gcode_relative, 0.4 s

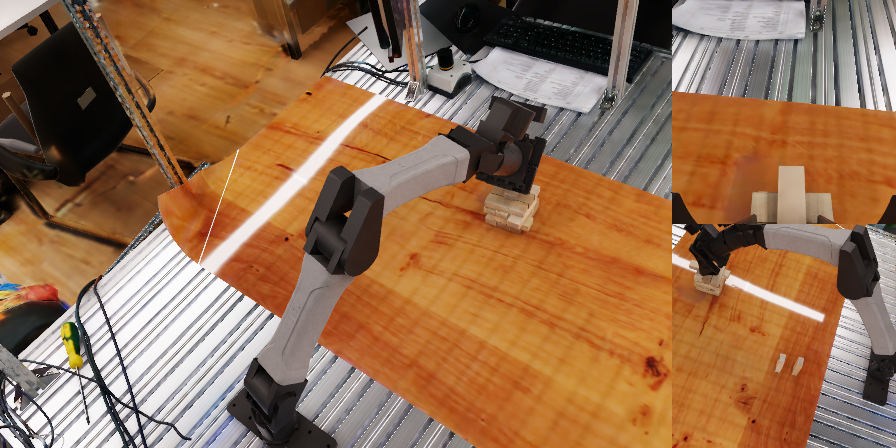R 591 -86 79, 71 9 -70, 11 -99 -1, 51. Camera -165 -516 1002, 41 53 -74, 63 -76 -19

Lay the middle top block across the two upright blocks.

G91 G1 X0.0 Y0.0 Z0.0 A0.0 B0.0 C0.0 S50.0
